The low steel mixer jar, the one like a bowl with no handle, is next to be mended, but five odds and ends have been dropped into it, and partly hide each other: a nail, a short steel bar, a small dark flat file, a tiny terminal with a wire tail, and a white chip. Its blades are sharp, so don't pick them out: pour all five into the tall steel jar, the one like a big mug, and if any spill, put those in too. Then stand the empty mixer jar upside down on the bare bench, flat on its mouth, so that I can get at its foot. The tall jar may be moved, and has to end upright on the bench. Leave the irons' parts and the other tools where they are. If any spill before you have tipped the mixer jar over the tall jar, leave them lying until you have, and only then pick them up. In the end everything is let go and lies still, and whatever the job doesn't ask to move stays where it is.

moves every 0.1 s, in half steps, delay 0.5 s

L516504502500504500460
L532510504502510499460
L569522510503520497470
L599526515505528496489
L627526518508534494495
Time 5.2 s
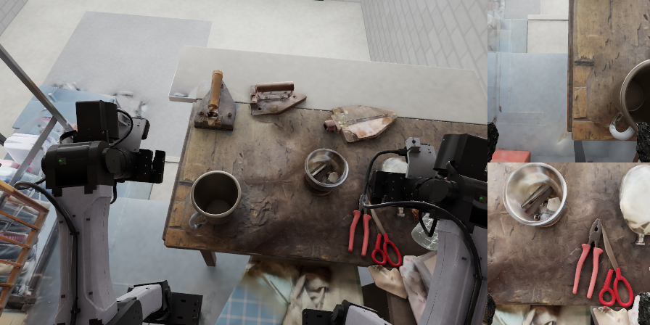C560 R586645320502587549600502493094 L446646330503588548600501492094

L637522522512536493500
L641522525514534492500
L643522531513534490500
L648526537511534489500
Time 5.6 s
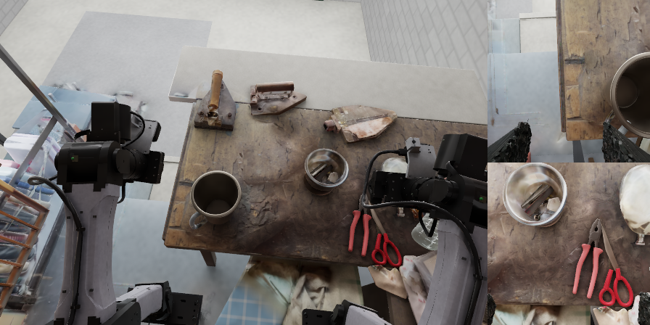C560 R586645320502587549600502493094 L453650331508589545599500484048

L652532542509534490500
L656534541509534490500
L659530537508534488500
L663526536510534487500
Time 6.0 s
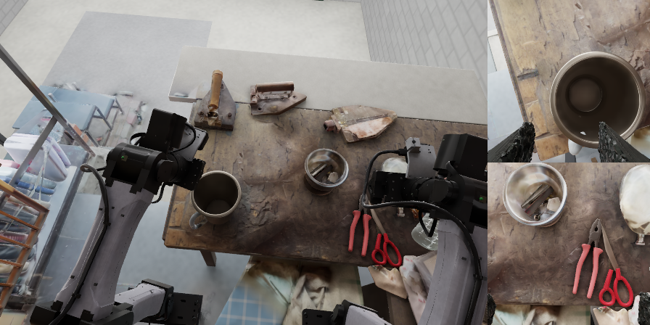C560 R586645320502587549600502493094 L479656332523587543590497457045

L667518536511536485500
L673506536514538481500
L678498536517540480500
L676502532517542480500
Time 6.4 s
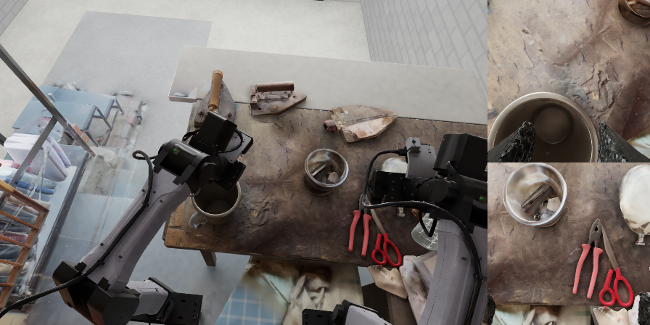C560 R586645320502587549600502493094 L501663336533586538580496440045

L677508529517542480500
L671518526516544482500
L669524524516544482500
L649528520515542483500
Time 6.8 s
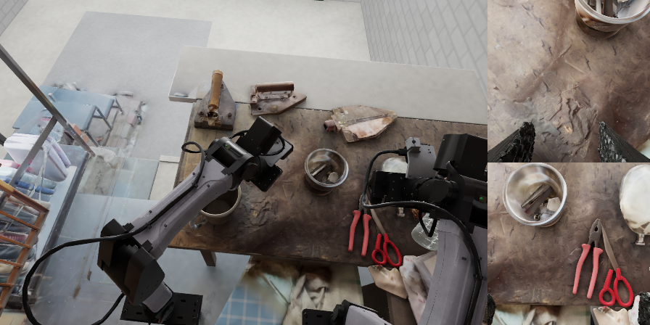C560 R586645320502587549600502493094 L525672340541586532568495427045

L631530517513540486500
L595522510512532486500
L573510508510526487500
L546496502506518489500
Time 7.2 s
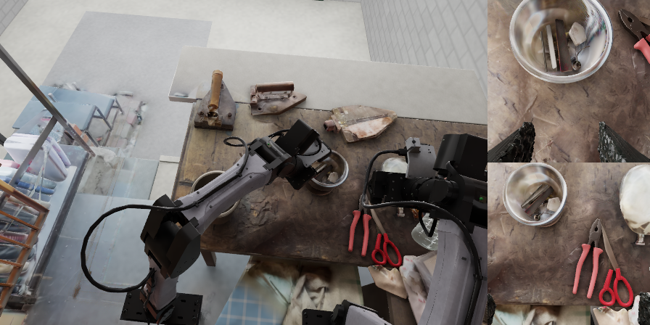C560 R586645320502587549600502493094 L550678344551582527551496414045

L536484502506512489500
L529482501504510490500
L525484498505508491500
L525486498503508492500
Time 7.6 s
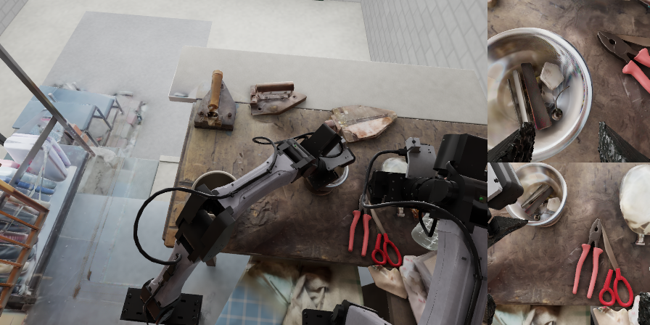C560 R586645320502587549600502493094 L567687347557579521537498407045

L523486499503506492500
L521490498502506495500
L513498499
L506504500
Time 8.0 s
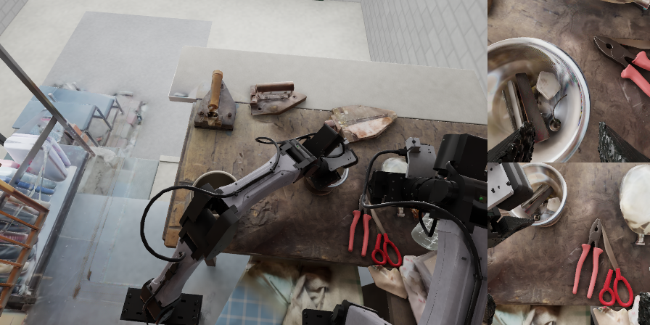C560 R586645320502587549600502493094 L569687347559578520534499406045

L500506500
hold
hold
hold
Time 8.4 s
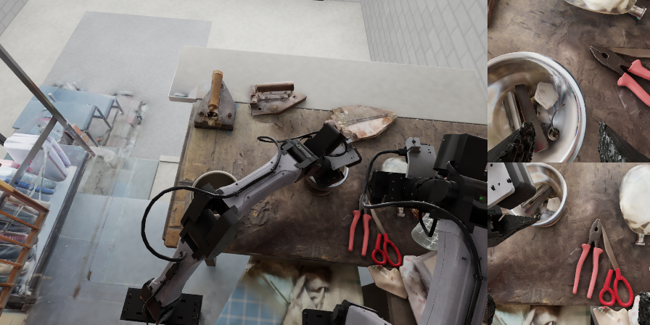C560 R586645320502587549600502493094 L572685347562576520531499405045

L506512500
L514524498
L526548500
L537566500
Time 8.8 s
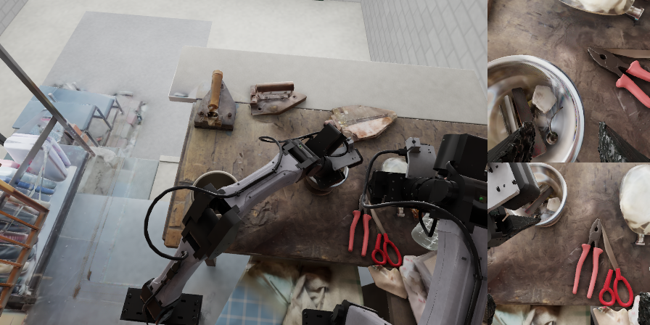C560 R586645320502587549600502493094 L572686347563576519530499405045

L536576504
L534578508
L524566511502494499500
L516554513502492499500
L505536511502492499500
L499524507501492502500
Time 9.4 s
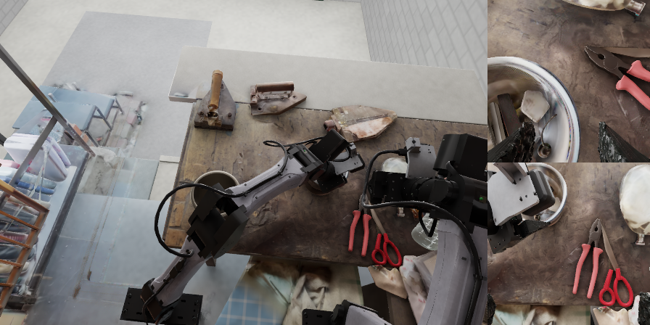C560 R586645320502587549600502493094 L577694346563576517528499404045

L493522505499492503500
L491524504498492505500
L490524502498492505500
L490524502498492505500
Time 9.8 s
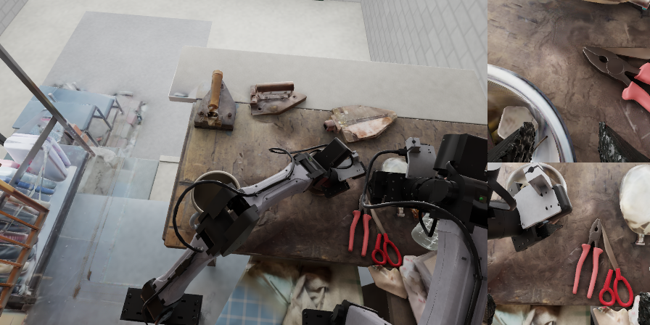C560 R586645320502587549600502493094 L581701347564575517527499404045

L489524500498494505500
L491516499497496503500
L496508502
hold
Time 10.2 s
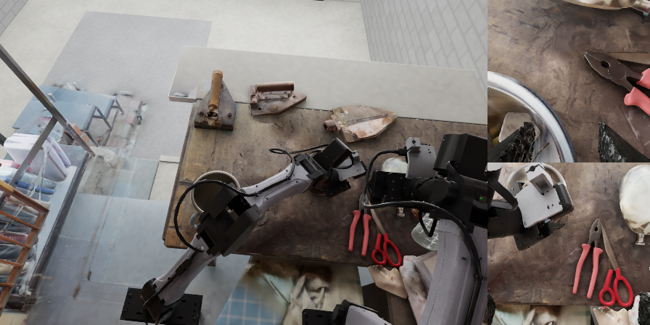C560 R586645320502587549600502493094 L582701348565574518528499404045

hold
hold
hold
L500502500500500500460
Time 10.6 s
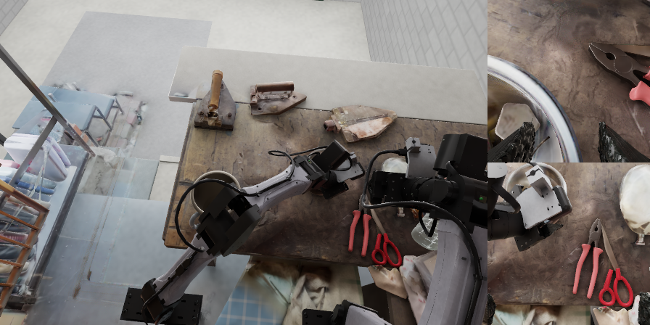C560 R586645320502587549600502493094 L581704347563576519530499405045

L500500500500500500460
L500500500500500500478
L500500496498502501490
L500500496498502501490
L500500496498502501490
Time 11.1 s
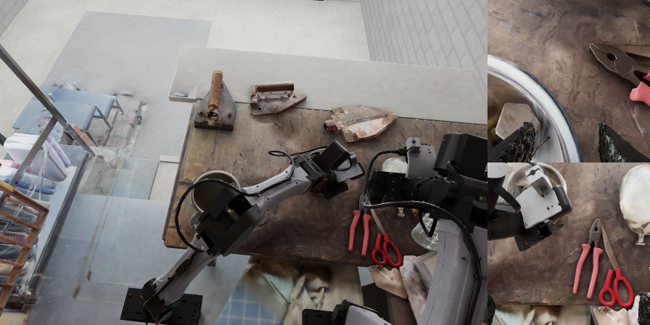C560 R586645320502587549600502493094 L581704348563576519531499405034

L496482495497500499490
L491462495495496498490
L465422493489488494490
L440382491484480492490
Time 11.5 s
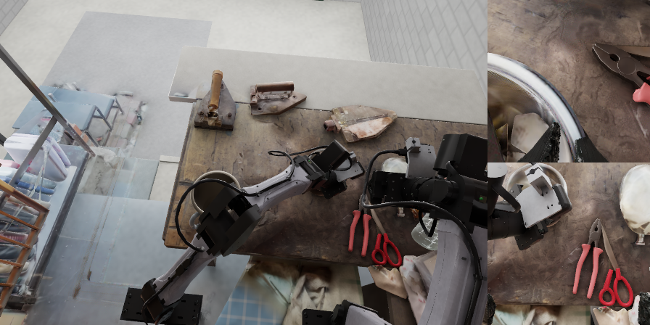C560 R586645320502587549600502493094 L581704348563575520531500405012

R485504500501502508500 L409342484476470489490
R471508499501502517500 L385306484476464484490
R439520500507508538500 L374284490479460476490
R408526502513510557500 L377262497489458468490
R386524502522514573500 L383256495493456457490
R378512510530516583500 L386264487493456453490
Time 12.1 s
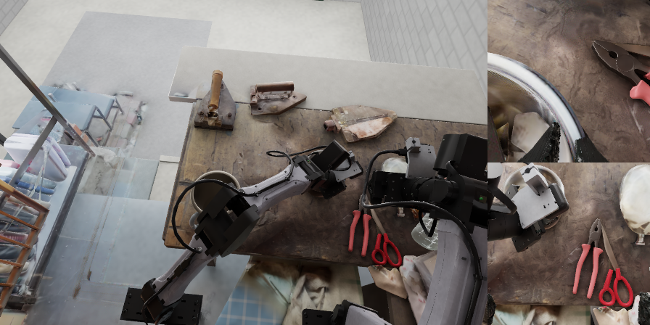C560 R586645320502587549600502493094 L578702347561577519536495407011

R379504516534516590500 L385284479490456446490
R381498522535512594500 L388302476489454442490
R388490523531508595500 L393322473487454434490
R391482524528504597500 L402326474490454426490
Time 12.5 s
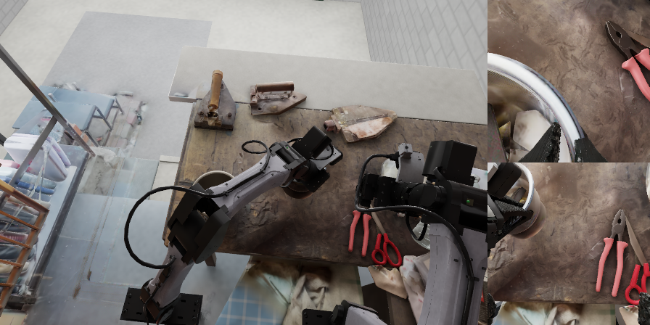C560 R578651319490587548598518489094 L559686346557580520556481419011

R397472519523502595500 L417336474496458417490
R401468513520498594500 L431338475500460411490
R410460508515498591500 L445346478505466409490
R416456503511496589500 L457352479508470410491
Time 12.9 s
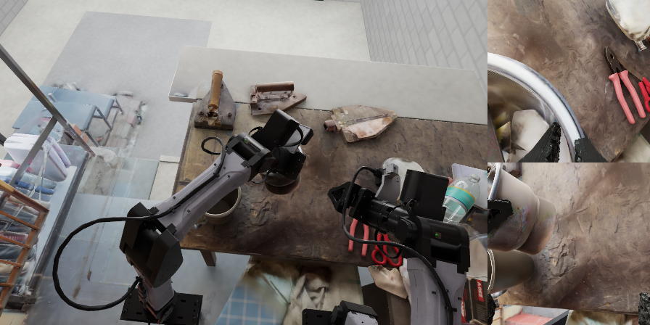C560 R562659317463572559582555484094 L540666344562573528571463440011

R422450500506496586500 L464360481510476411490
R427450496503494584500 L466364482514480414490
R435448495503496575500 L468368481517482417490
R443446494505498568500 L467374479517484421490
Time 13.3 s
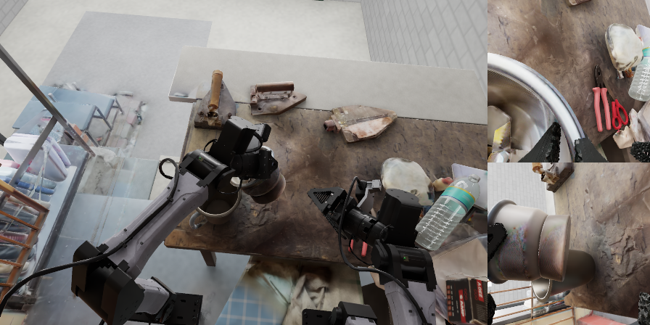C560 R547664318440547564549585484094 L523660340569562538572438469011

R460442497509502553500 L464384476513486427491
R476446504513506540500 L457390475512486430491
R492452508513508525500 L458390477512490441491
R499462509511508517500 L460392478514492451491
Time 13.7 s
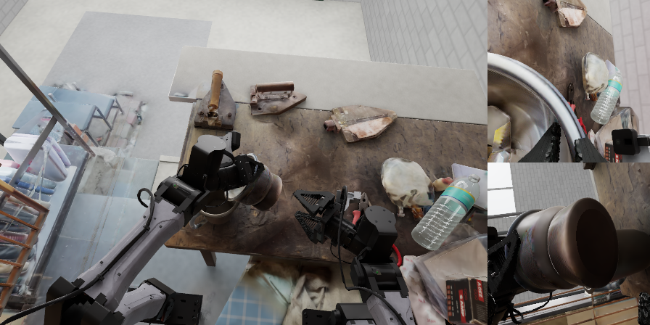C560 R535667317426523563513597479094 L515659338576544548555417489011

R503474507508508510500 L476394480519498464491
R502484506507506506500 L488394481527502471491
R502490504506504504500 L496396480532506478491
R503492503505502502500 L498394479533506480491
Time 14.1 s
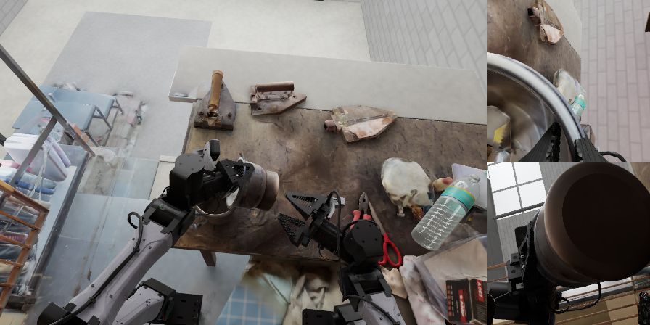C560 R527664315421506560490597478094 L509657336578527556532405501011

R503492501 L497394482533506482491
R500494500 L497394482533506482491
L497398484534504483491
L499412487531504487491
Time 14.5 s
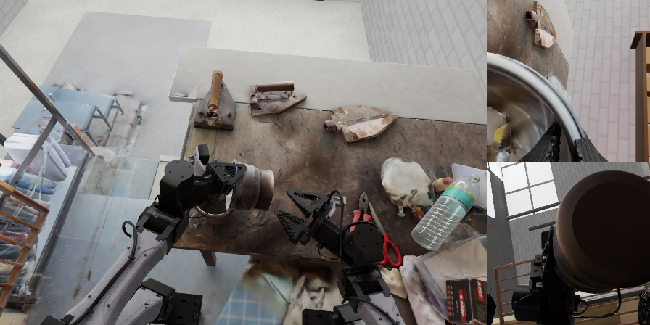C560 R527661316422501562485597480094 L505657336577523559522403509011

L500434496524502490491
L501456502517500493491
L499472507509498496491
L498480505506498500491
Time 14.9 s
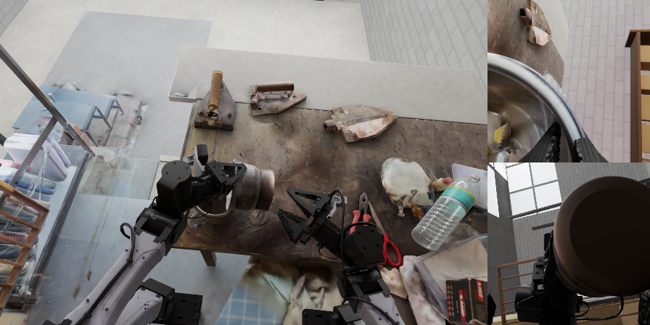C560 R527659316422499563484597483094 L505654335579519559519402506011

L498486505
L500492504
hold
L499506503
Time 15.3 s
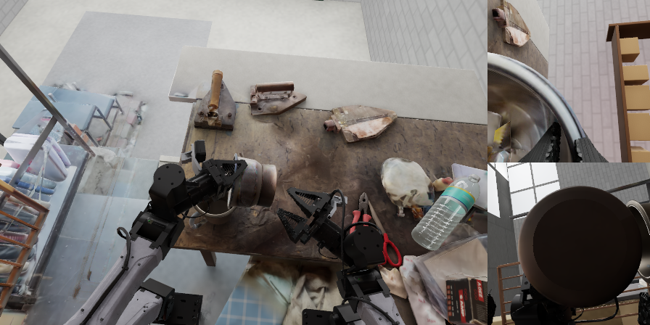C560 R527659316422498563484597483094 L505646333581509558514401497011

L499506503
L499506503
L499506503
L499506503
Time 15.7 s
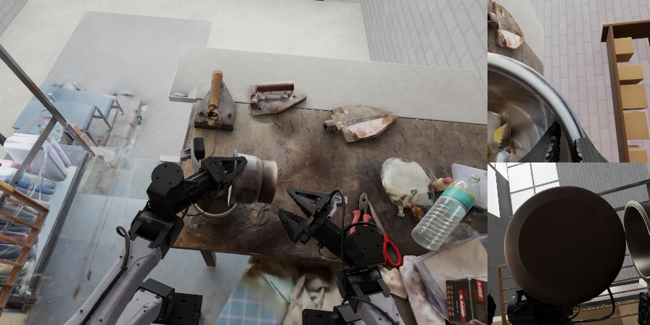C560 R527659316422498563484597483094 L505643334581507559513401494011

L499506503
L499506503
L499506503
L499506503
R490500502 L501506502
R478496505 L501506502
R460492508 L501506502
R451482516503504501500 L501506502
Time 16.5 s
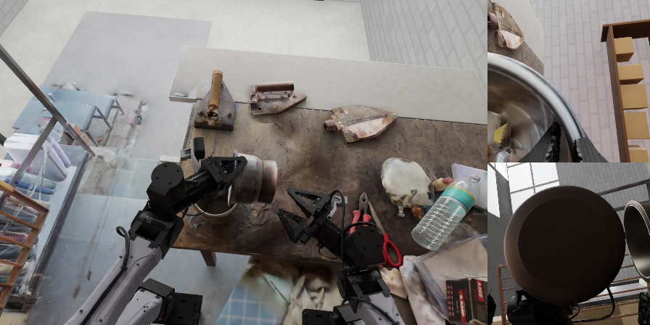C560 R527659316422498563484597483094 L505643334581507559513401493011

R453470528507508501500 L501504502
R462452540515510505500
R475450539515508505500 L506498493
R484450535516504506500 L515496485500510496491
R491454530513500505500 L522494475500516496491
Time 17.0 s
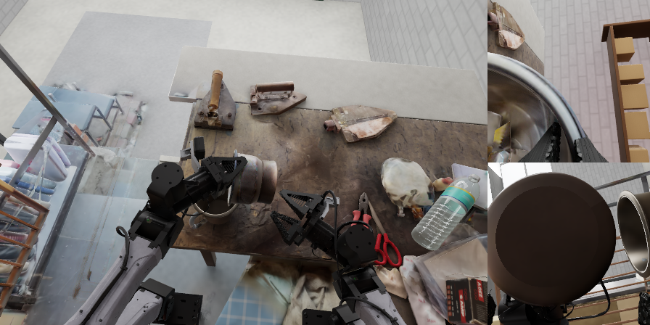C560 R522662315420502560486597478094 L505644334581507559514401494011

R500464530510502504500 L520492476500516496491
R501470523508502503500 L519494479500514496491
R501476519 L515492483500512496491
R505482517 L510492487500508496491
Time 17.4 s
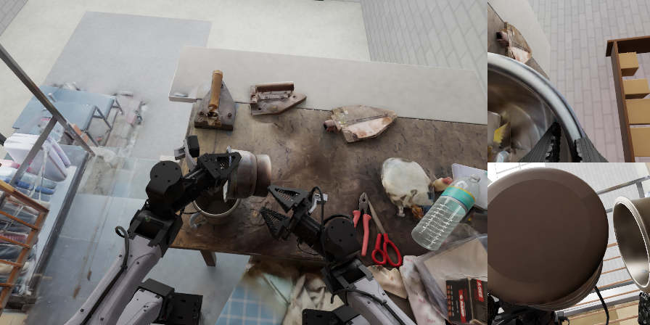C560 R517664320423504563486597478094 L501645337575509566516401495011

R505488517 L500494496
R505492517 L494492502
R505494517 L493494505504496498491
R504494516 L493494505
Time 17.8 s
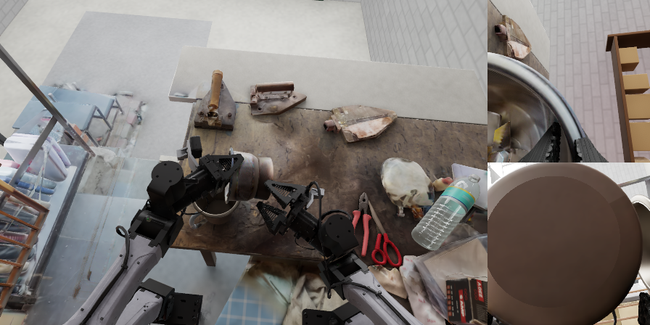C560 R515661321422499562485597482094 L503645336578509562516401495011

R505498513 L494496502
R506502508 L496502500
R506504508 L497504499
R507504506 L497504499
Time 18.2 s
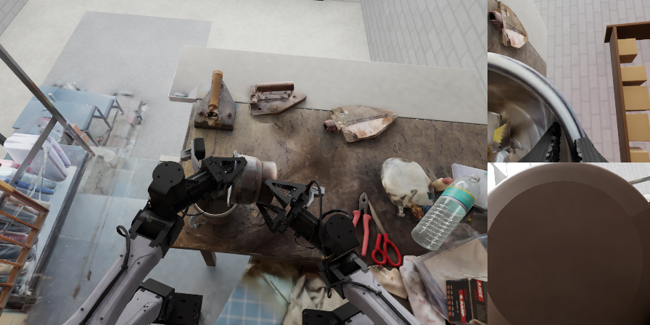C560 R515659322421498562485598484094 L505645334580509559514401496011

R507504506 L497504499
R507504506 L497504499
R507504506 L497504499
R506504504 L497504499
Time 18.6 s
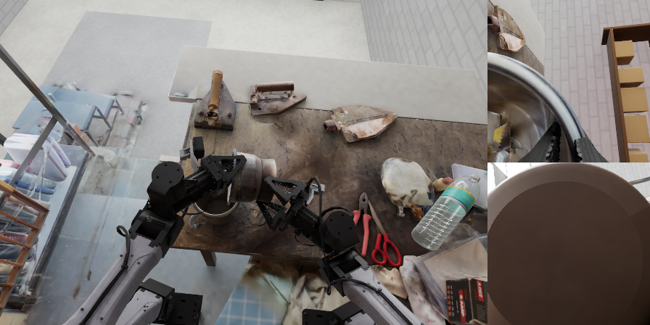C560 R514658322421498562485598484094 L504644335580507560513401495011

R506504504 L497504499
R504504505 L497504499
R503504503 L497504499
R503504503 L498504501
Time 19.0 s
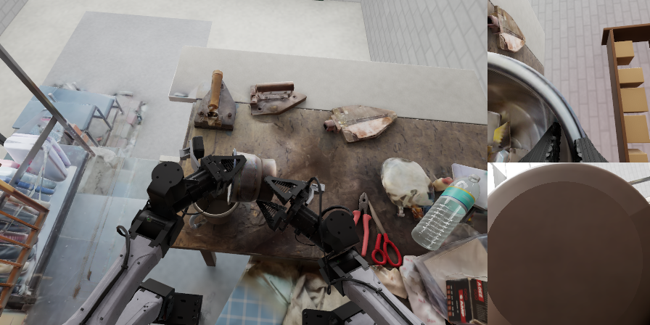C560 R515658323421498562485598484094 L504644335580507560513401495011

R503504503 L498504501
R503504501
hold
hold
hold
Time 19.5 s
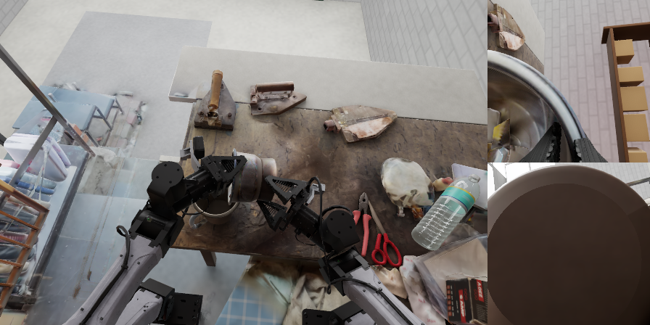C560 R515658323422499562485597483094 L505644334580507559513401495010

R503502501500500500479
R501502502500500500479
R501502502500500500480
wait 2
R501500497
R500500496
R500500496
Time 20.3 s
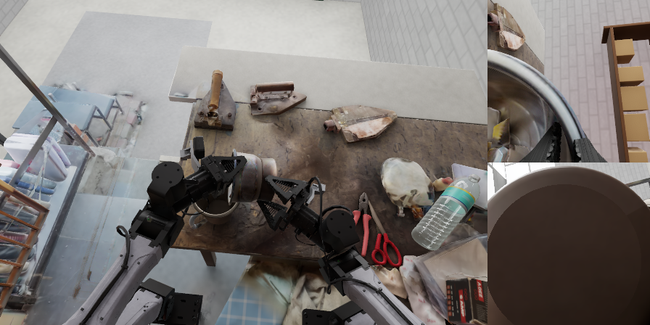C560 R515659323422499562485597483094 L505644334580508559513401495010

R502500495
R500500496
R500500496
R500500496
R502500495
R500500496
R500498496
R501496497
R499496498 L499496503
R499496498 L499496503
L497496503
L497496503
L498496505
L498496505503496501540
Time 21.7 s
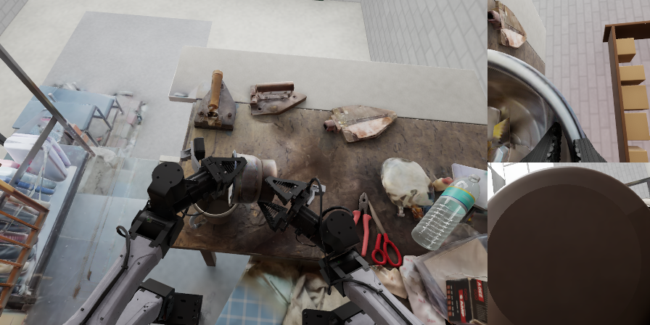C560 R515659323422500562485597482094 L505645334581508559513401496010

L498498505503496501540
R497492497 L498502505501496502533
R487472490513490501490 L498516512494496502507
R486470487513488501490 L498518512494496502500
R486470487516488502490 L498518512494496502500
R486470487514488503490 L500518511494498502500
R486470488514490503490 L500518511494498502500
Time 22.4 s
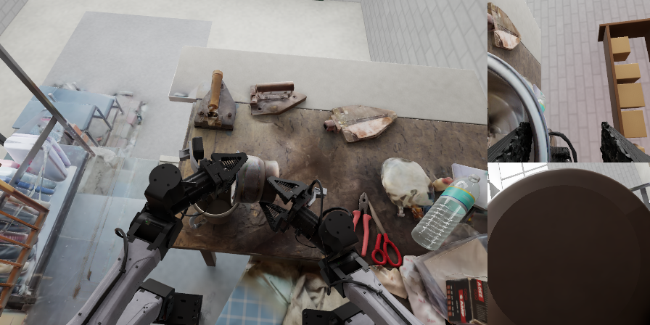C560 R517662324426504567484596477094 L504642333581505559512401492051

R486470488514490503490 L483520511494498502500
R486470488514490503490 L467522510494498502500
R486472488514490503490 L437530505492498506500
R491474493510492502490 L415538499488500507500
R489482500507500497490 L408554482484504513500
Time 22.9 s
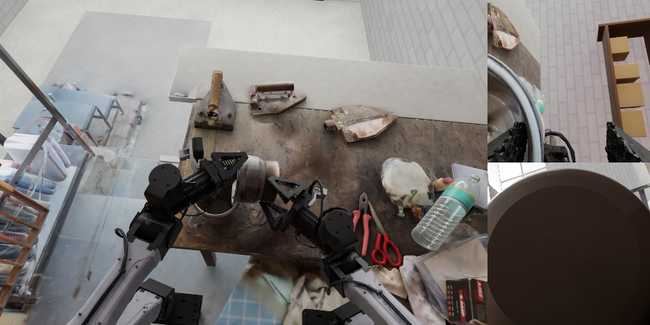C560 R517663324426504567485596477094 L505642333581505559512401492055

R487484505507504491490 L418576465475510517500
R479486511505510481490 L431596455467512520500
R474488515501512471490 L438604450462514518500
R478488520500516465490 L443602448463514516500
